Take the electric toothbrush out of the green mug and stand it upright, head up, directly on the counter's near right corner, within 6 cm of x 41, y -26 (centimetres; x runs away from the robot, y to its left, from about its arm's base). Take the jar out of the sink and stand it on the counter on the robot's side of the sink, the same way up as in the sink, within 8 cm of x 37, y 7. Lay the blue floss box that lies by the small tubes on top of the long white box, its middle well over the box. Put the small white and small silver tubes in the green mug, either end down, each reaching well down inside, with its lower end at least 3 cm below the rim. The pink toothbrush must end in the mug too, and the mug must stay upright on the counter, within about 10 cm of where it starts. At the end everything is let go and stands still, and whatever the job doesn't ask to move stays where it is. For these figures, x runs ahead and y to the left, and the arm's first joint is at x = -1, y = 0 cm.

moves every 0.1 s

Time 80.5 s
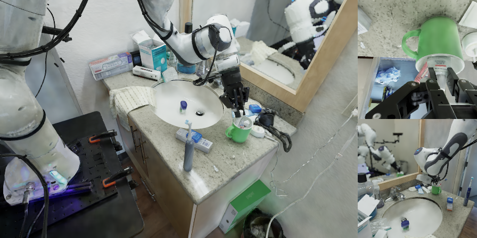C544 R561628384530577444584506553021e448515377

hold
hold
hold
hold
hold
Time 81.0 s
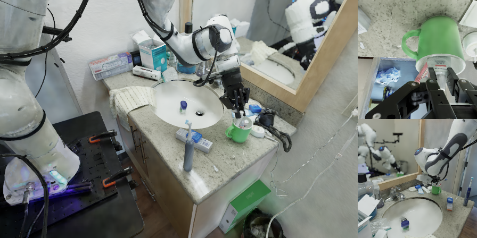C544 R562628384530577444584506553021e449516377

hold
hold
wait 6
R499500500500500500514
R499500500500500500512
R499500500500500500512
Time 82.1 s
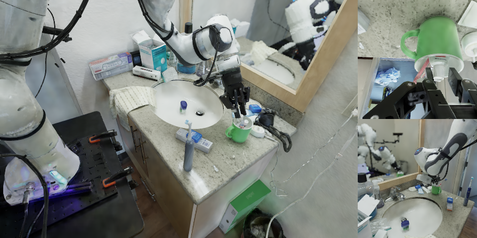C544 R562628384530577444584506553031e449516377

hold
hold
hold
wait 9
R496490504
R494479507
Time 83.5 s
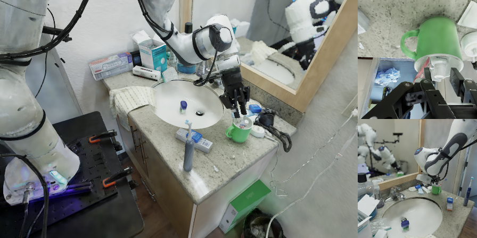C544 R562628384530577444584506554033e449515377

R486486517502502501500
R477497525504503502500
R471511531506504503500
R468522532508506504500
R467527531509507504500
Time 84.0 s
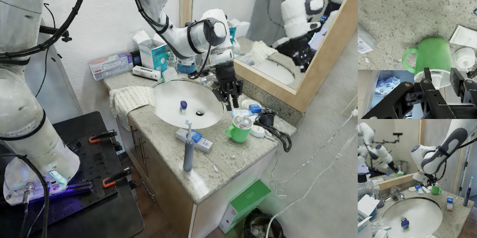C544 R555629395527582449585504552033e447514377

R469528531510507504531
R472529532511507504531
R474531533513507504528
R483524524510506503518
R484525524510506503508
